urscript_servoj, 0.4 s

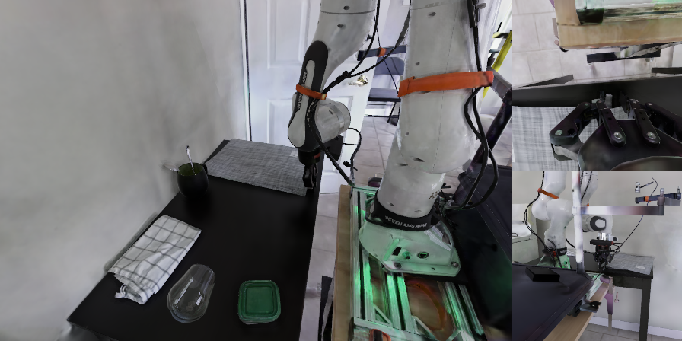R joints -10 9 -28 -166 0 168 -34, 216 -205 20, -16 1 -99, 7 100 0, 34. Camera 177 513 572, 27 -78 -56, -95 -31 -3
servoj([-0.1817, 0.1632, -0.4810, -2.9046, -0.0059, 2.9326, -0.5949])
rq_move(157)

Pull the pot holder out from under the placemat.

servoj([-0.2238, 0.1961, -0.4345, -2.8783, 0.0432, 2.9332, -0.6341])
